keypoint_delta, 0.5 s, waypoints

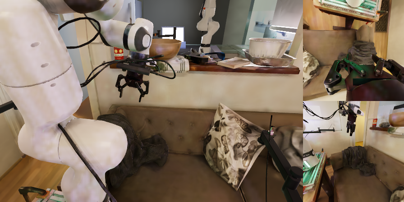R -100 356 732, -21 97 -16, -97 -19 14, 88. Camera 1072, 0 44 90, 100 0 0

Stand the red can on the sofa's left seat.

R473455547509503545508505535
